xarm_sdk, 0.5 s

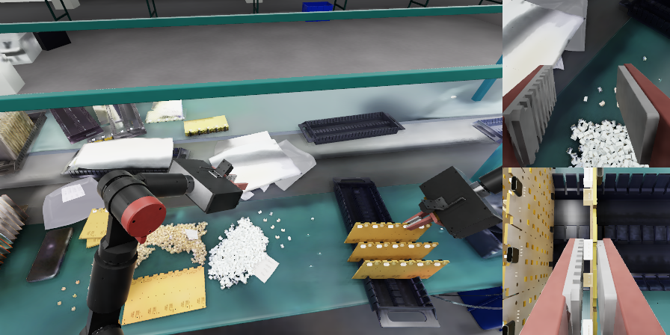R 448 -414 137, 1 51 -86, 100 0 1, 6. L 507 39 238, 57 -56 -60, -70 -72 0, 32. Base. Head 0 45. Camera 108 2 685, 71 0 -70, 0 -100 0
right.set_servo_cartesian([448.2, -414.3, 137.2, 179.5, -30.5, 90.1])
right.set_gripper_position(77)
left.set_servo_cartesian([507.1, 39.2, 237.8, 179.9, -53.0, -44.2])
left.set_gripper_position(388)
base.move(0.0, 0.0, 0.0)
head.move(0.0, 45.1)

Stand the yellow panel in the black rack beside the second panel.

right.set_servo_cartesian([448.3, -414.4, 132.5, 179.4, -30.5, 90.3])
right.set_gripper_position(0)
head.move(0.0, 44.9)
